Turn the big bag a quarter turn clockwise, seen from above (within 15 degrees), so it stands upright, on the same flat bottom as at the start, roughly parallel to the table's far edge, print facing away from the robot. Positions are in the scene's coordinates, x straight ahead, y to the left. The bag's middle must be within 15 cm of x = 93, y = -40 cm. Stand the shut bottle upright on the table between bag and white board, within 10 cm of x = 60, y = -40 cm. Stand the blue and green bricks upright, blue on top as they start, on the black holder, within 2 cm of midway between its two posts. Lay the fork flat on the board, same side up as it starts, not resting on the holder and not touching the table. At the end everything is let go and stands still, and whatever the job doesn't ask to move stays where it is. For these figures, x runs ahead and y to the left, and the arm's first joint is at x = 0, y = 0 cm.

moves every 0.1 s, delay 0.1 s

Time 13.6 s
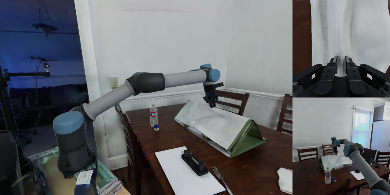C513 R622576466518597484407511466015

R500500499500500500528
R498494499500500500514
R496488498500500500508
R495482498
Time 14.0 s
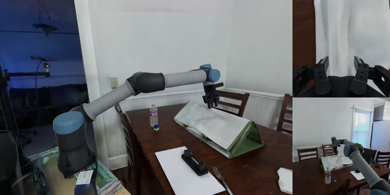C513 R622576466518597484407511466054

R494477497
R494478498
R496482498
R497487498
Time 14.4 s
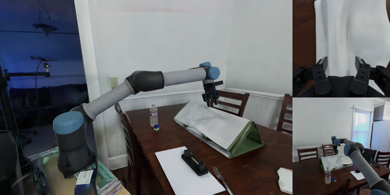C513 R621573466518597484407511466056

R498491499
R499493499
R499494499
R499495499
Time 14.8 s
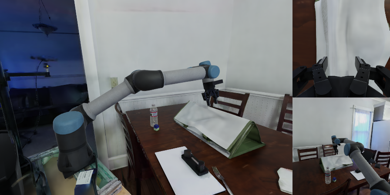C513 R620571466518597484407511466056

R499495499
R500497499
R500498499
hold
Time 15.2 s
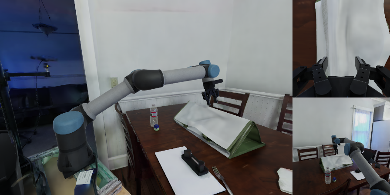C513 R620569465518597484407511466056

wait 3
R498500503
R490498511501499501500
R478495522502498502500
R462491535503496503500
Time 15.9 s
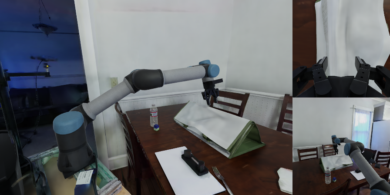C513 R620569465518597484407511466056

R445487547504494503500
R427484557504492504500
R409483563505491505500
R391483565505490506500
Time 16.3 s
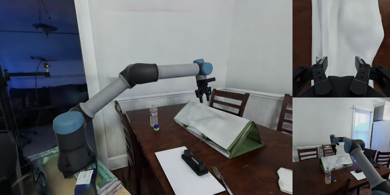C513 R607566475515598487408509461056

R411488551504492505500
R400489548504491505500
R389492544505491505500
R373494542505490506500
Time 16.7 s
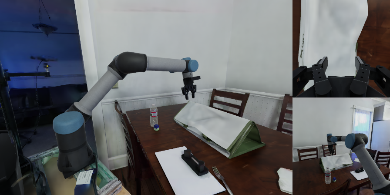C513 R584563488511599492411506455056

R396496532504492505500
R389499527504492505500
R385502520504492505500
R378504516504492506500
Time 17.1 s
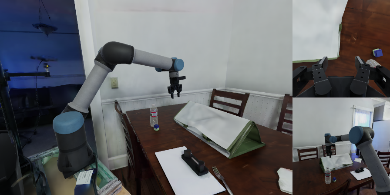C513 R556562496507600496414504449056

R378506510503492506500
R387508505503493506500
R405508502502494505500
R429507500502495503500
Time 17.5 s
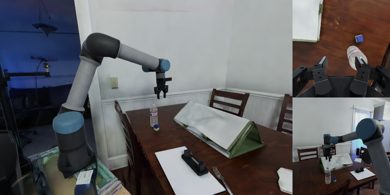C513 R531563498503600498417501444056

R453505500502497502500
R473503501
R486502501
R493501502
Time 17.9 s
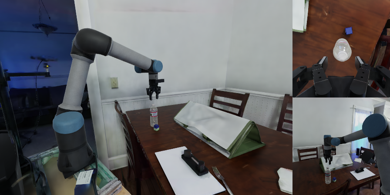C513 R515564497500600500420500441056

R496501502
R498501502
R499500502
hold
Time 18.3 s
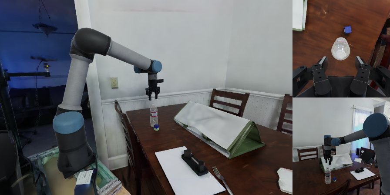C513 R513564497500600500420500440056

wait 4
R501514501
R501541503
R500555504
R499550503
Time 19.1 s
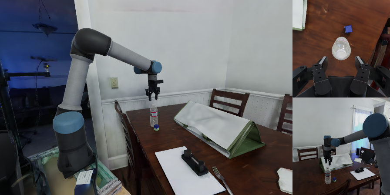C513 R513567498500600501420501440056

R498537502
R498523500
R498514499
R499508499
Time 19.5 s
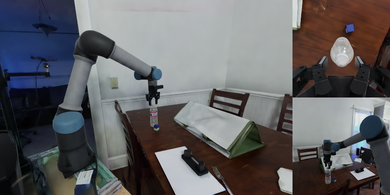C513 R513577499500600501420501440056

R499503499
hold
R500497500
R501496500
